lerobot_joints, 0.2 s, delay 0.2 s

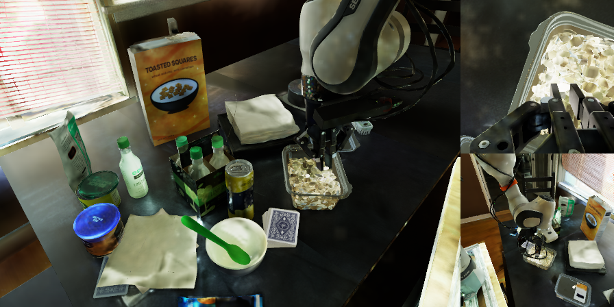R joints 5 10 -12 -155 4 155 29, 361 -49 88, -16 3 -99, 62 78 -8, 16. Camera 206 496 533, 49 -63 -60, -81 -58 -5
{"j1.pos": 5.0, "j2.pos": 9.8, "j3.pos": -12.2, "j4.pos": -154.6, "j5.pos": 3.9, "j6.pos": 154.8, "j7.pos": 29.3, "grip.pos": 18}

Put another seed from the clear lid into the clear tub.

{"j1.pos": 4.5, "j2.pos": 14.4, "j3.pos": -11.1, "j4.pos": -153.8, "j5.pos": 6.4, "j6.pos": 160.3, "j7.pos": 27.9, "grip.pos": 0}
